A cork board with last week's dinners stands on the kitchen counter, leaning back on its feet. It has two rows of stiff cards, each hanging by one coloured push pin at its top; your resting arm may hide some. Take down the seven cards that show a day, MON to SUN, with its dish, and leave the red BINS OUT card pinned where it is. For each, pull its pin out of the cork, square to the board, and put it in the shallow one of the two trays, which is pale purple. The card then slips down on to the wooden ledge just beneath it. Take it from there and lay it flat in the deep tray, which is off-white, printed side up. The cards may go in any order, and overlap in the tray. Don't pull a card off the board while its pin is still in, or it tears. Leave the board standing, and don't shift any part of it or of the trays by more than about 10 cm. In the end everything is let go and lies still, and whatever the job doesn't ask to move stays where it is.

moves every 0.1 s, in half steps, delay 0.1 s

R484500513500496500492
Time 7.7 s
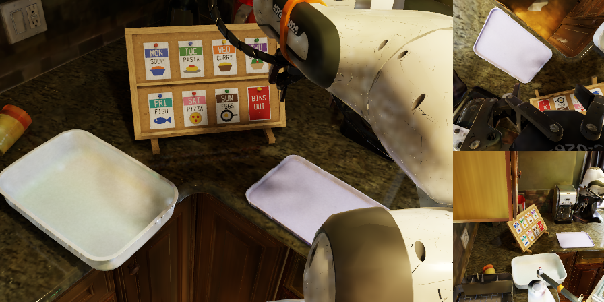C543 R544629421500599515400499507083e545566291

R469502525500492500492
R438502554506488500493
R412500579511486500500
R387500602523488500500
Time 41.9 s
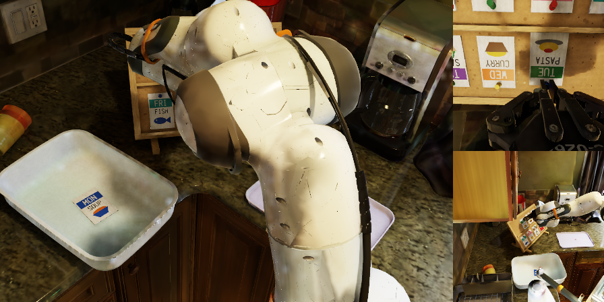C543 R488654509483559579403502478008e517580359

R494492503
R496496504
R499500504
R501502504
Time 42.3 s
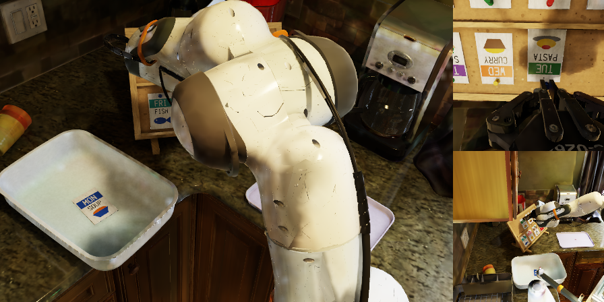C543 R487653509484558580402502479008e516580359

R503504506
R501504507
R500504506
R499500504
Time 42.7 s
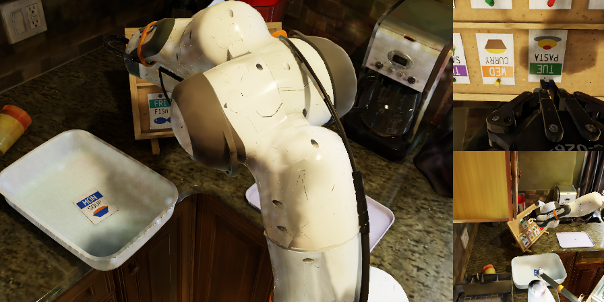C543 R488653509484558580402502479008e516580359

R497498506
R497496506
R496496504
R496496504
R497498503
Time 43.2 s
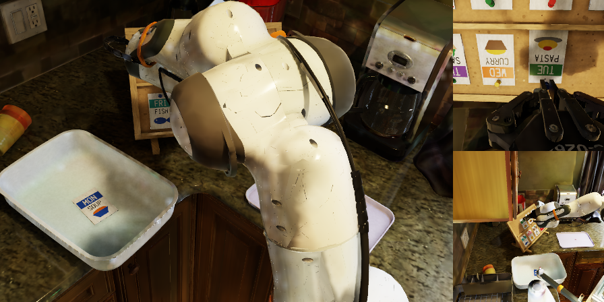C543 R488654509485558580402502480008e515581359

hold
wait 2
R514492475
R530484445499502501492
R561492402490496499492
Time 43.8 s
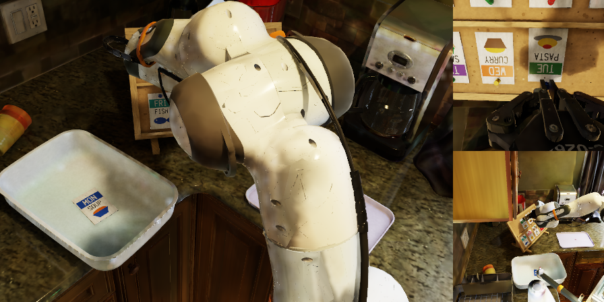C543 R488653509485557581402503480008e516580358

R588502361482490499492
R612518332469478494492
R623528315460468492492
R624540308453468490492
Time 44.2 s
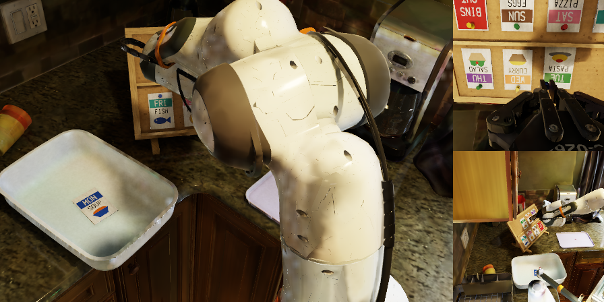C543 R500655498485563576402504478008e524573351

R623546306450470490492
R619558308450484493492
R613564313450494493492
R609570320453508493492
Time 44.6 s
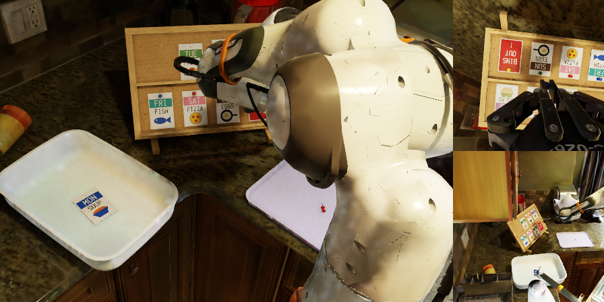C543 R521662477484580558405504468008e542565337

R605570330455520494492
R602574339456534496492
R600574346455544497492
R599578356458550500492
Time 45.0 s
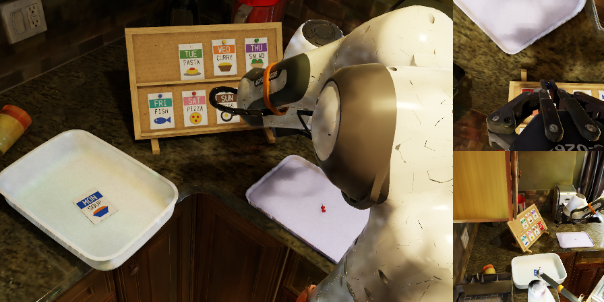C543 R541674455494592538402502480008e550563328

R597580363459554501492
R590584373470548501492
R585588381479542501492
R566590397489530503492
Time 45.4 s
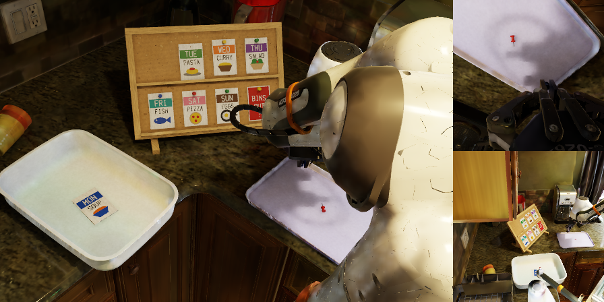C543 R556685440501598522400501504008e552563325

R554588415494522503492
R531578441499512501492
R516568459500508500492
R503544475
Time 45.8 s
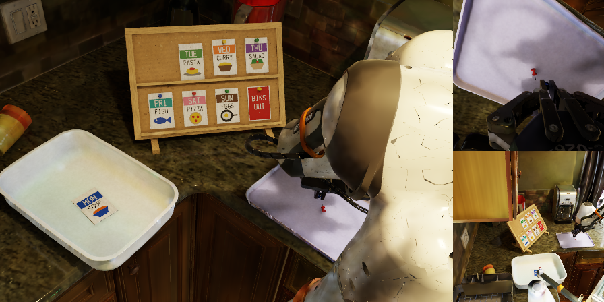C543 R566698428503599516402500519008e552563326

R496526484
R494512489
R494504489
R493500487
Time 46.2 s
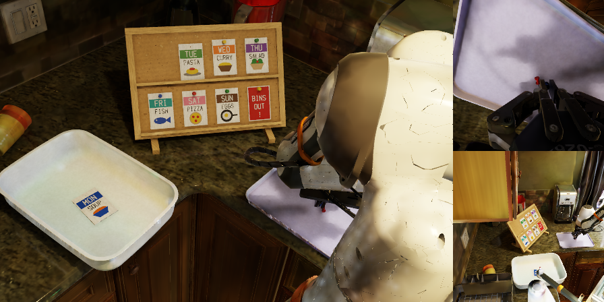C543 R568703426505599516402501521008e551564330

R493500487
R493500487
R493500490
R494496492
R494494494
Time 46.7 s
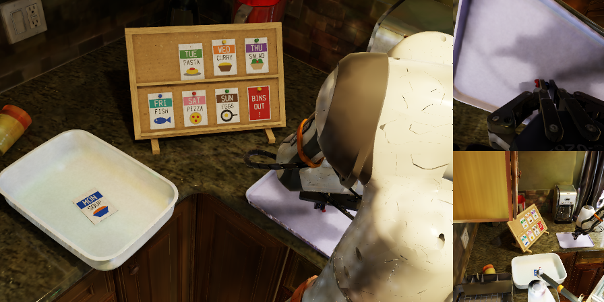C543 R567704425504599516402501521008e551564330

R496494499
R497496500
hold
hold
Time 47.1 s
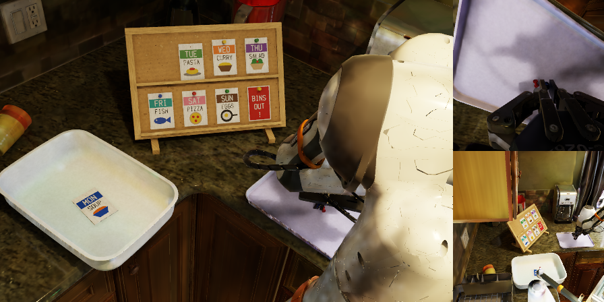C543 R567703425504598517402500520008e552564329

hold
hold
R501500499499498499514
R501498499499498499513
R490472510499496499513
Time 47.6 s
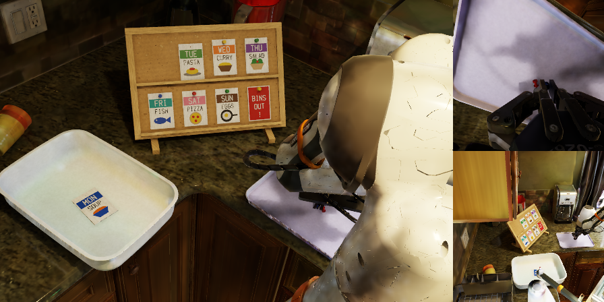C543 R567703425504598517402500520012e552564328

R479446521499492501505
R449416548499486501500
R424396574499478501500
R397392598499472501540
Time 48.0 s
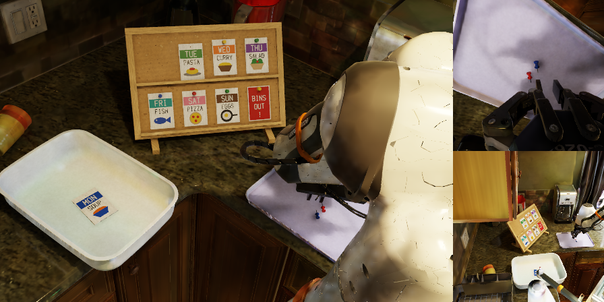C543 R563697428503598517401500516021e552563325

R380400609497470500540
R374414617506464500540
R374428623516460501540
R377444626528458503533
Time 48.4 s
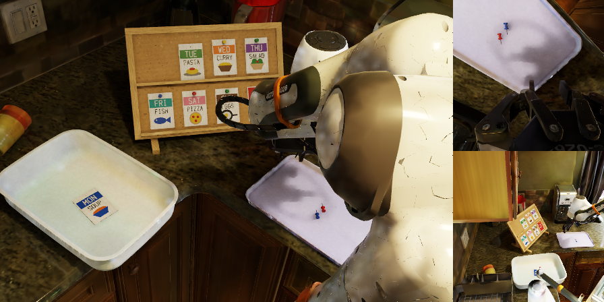C543 R545680443500598522400500500046e550563324

R378452630541456504524
R376456636551462508515
R373458639555468510506
R371462643557478511500
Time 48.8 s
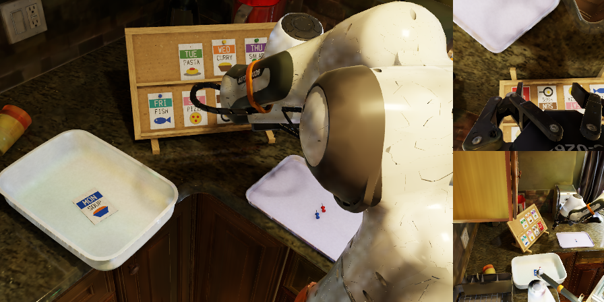C543 R529671458492592539402499482075e547563328

R378466642552488510500
R411484612538494504500
R412488616540504503500
R439496592530504501500
